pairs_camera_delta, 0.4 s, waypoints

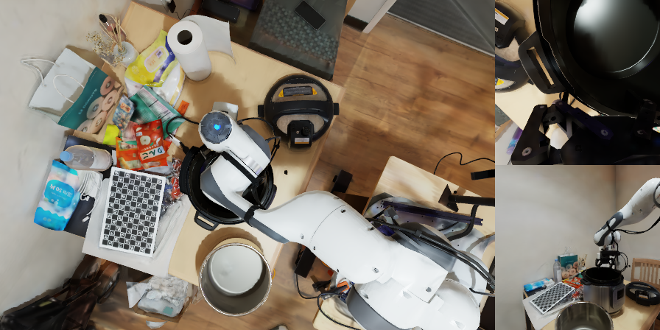R -70 -69 1032, -2 3 100, -80 60 -3, 88. Camera 1238, 0 -4 -100

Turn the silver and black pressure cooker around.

position x=+65 y=+13 z=+11 rotation rx=-0.3 ry=+1.3 rz=+23.5 grip=-1
